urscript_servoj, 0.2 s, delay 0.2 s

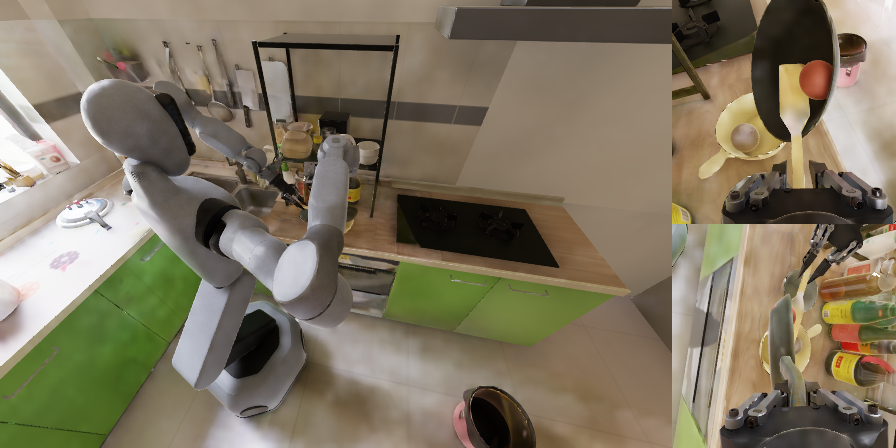R joints -28 -23 19 124 30 5 -67, 373 -287 329, 46 29 -84, 71 45 55, 16. L joints 116 60 -71 -115 -92 8 7, 421 -80 160, 17 -67 -73, -98 -13 -11, 24. Camera -219 -652 861, 61 38 -69, 52 -85 0
servoj([-0.4848, -0.3964, 0.3258, 2.1677, 0.5153, 0.0860, -1.1750]) # right
rq_move(209) # right
servoj([2.0197, 1.0532, -1.2373, -2.0066, -1.6139, 0.1409, 0.1243]) # left
rq_move(187) # left

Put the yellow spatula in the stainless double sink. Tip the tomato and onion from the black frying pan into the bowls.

servoj([-0.1952, -0.5054, -0.0378, 2.2671, 0.4875, 0.2210, -1.0000]) # right
rq_move(255) # right
servoj([1.9833, 1.0442, -1.2381, -2.0386, -1.6552, 0.1884, 0.1285]) # left
rq_move(255) # left
